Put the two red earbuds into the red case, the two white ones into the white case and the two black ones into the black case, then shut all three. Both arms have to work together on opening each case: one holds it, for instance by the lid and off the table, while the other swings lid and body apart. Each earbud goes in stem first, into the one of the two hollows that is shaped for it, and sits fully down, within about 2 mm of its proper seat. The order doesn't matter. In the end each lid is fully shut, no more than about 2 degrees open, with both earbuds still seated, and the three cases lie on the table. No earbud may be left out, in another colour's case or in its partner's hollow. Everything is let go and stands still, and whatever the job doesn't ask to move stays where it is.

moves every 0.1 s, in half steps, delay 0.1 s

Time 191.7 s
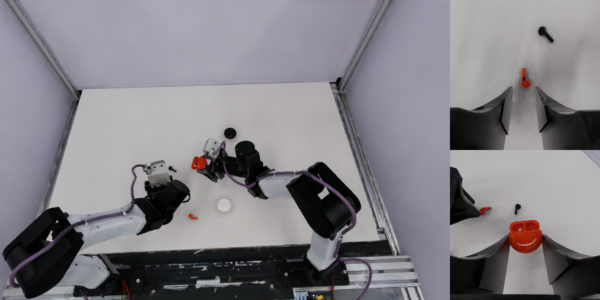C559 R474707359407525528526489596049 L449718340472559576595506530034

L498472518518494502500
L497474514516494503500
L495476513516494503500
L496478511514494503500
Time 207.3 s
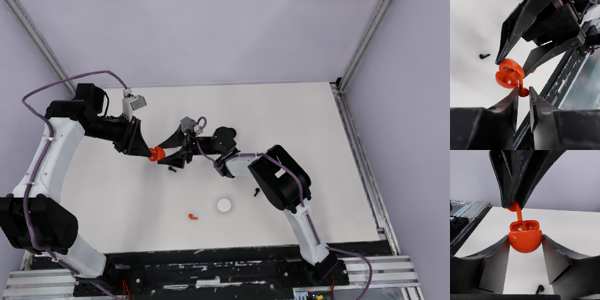C559 R443684355404482479479499598049 L444668350570569521564454439016

L495512496481486519490
L499510504489492513490
L499508508495496509490
L501506511497498508490
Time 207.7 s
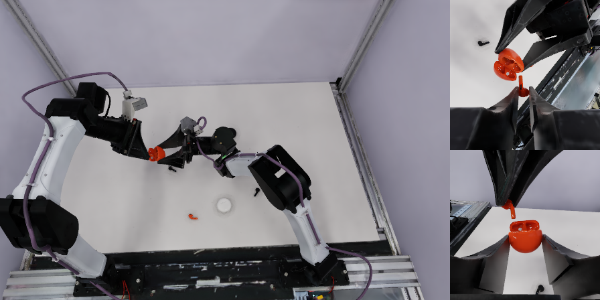C559 R443684355404482479479499598049 L443669348564575519571454446016

L502506511498500506490
L502504511498500506490
L502504511
L502506507
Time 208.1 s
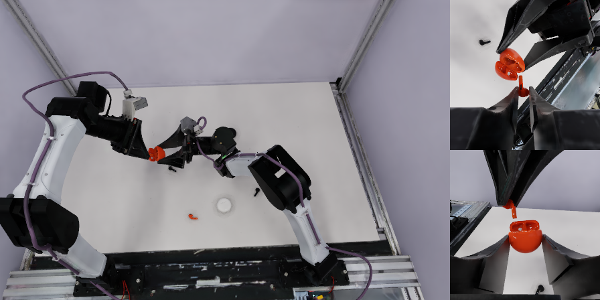C559 R443684355404482479479499598049 L443669349562576519572455447016

L501506503
hold
hold
hold
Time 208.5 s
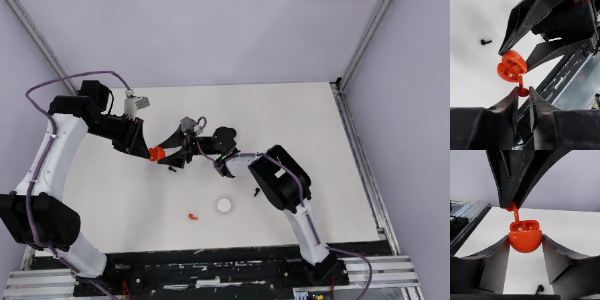C559 R443684355404482479479499598049 L444670350561577519572455448016

hold
L504504501499498502490
L505506504
L509510505
L508514507
L509518510
L509522510
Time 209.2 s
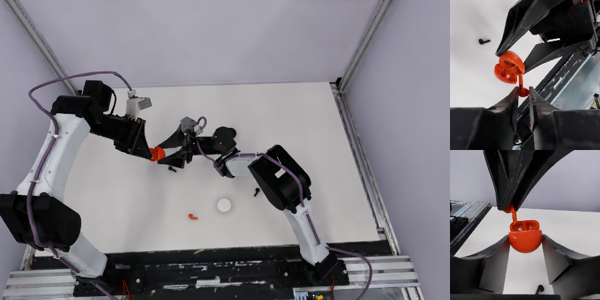C559 R443684355404482479479499598049 L445670349560578518573455448016

L509526510
L510526508
L506522508
L504518508
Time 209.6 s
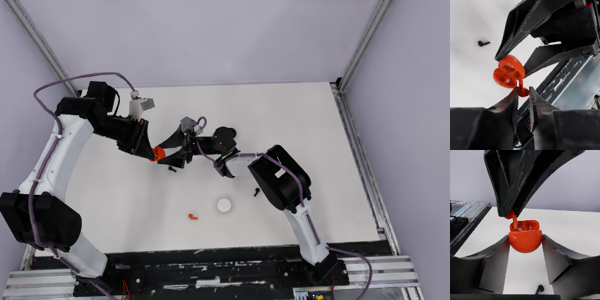C559 R443684355404482479479499598049 L447672350560578518573455448016

L500514506
L501512504
L499512504
L499512504
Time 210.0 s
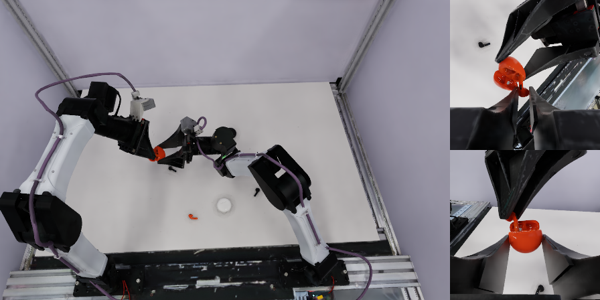C559 R443684355404482479479499598049 L447672350560578518573455448016

L499510502
L499508502
hold
hold
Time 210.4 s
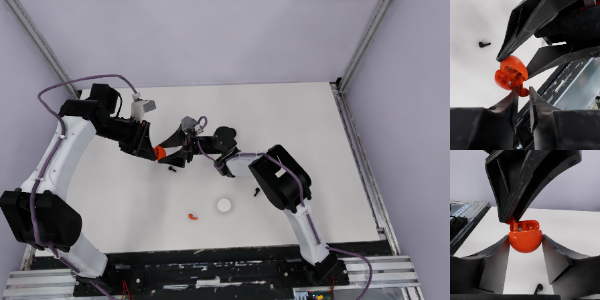C559 R443684355404482480479499598049 L447674350560578518573455449016

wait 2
L506496508501502503490
L509494516502504505490
L512490519502502505490
L513488524
L513486517
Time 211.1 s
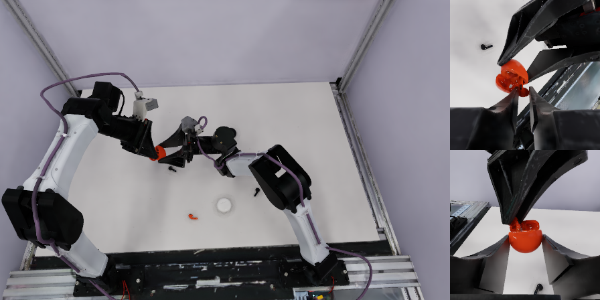C559 R443684356404482480480499598049 L448674352559579519574457447016

L512484515
L511486512500502500490
R499502496 L511486510503504499490
R500502494 L512490508509510499490
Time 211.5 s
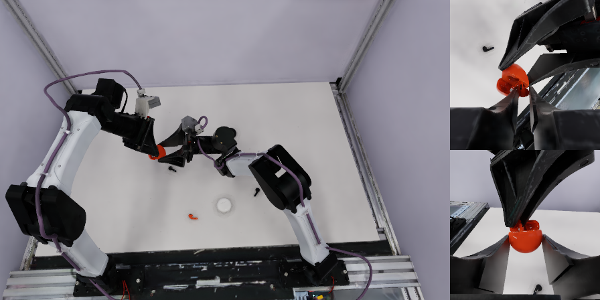C559 R443683356404481481481498598049 L449674354558580518574458448016

R500504494 L514492509513514500490
R500504494 L514496509513516500490
R500504494 L514500507513514500490
R499504496 L509502505510510497490
